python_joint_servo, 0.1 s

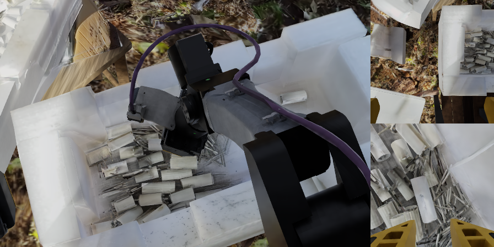R joints 3 114 69 -28 -13 -52, 410 -95 76, 28 24 -93, 82 -56 10, 28. L joints 13 78 98 -83 7 11, 279 193 377, 47 -1 -88, 0 -100 2, 93. Camera 67 8 887, 40 -14 -91, -33 -94 0
right.servo_j([0.046, 1.988, 1.201, -0.481, -0.232, -0.915])
right.gripper.move(0.028)
left.servo_j([0.228, 1.358, 1.710, -1.447, 0.118, 0.186])
left.gripper.move(0.093)

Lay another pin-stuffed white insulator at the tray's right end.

right.servo_j([0.075, 2.050, 1.234, -0.490, -0.233, -0.885])
right.gripper.move(0.029)
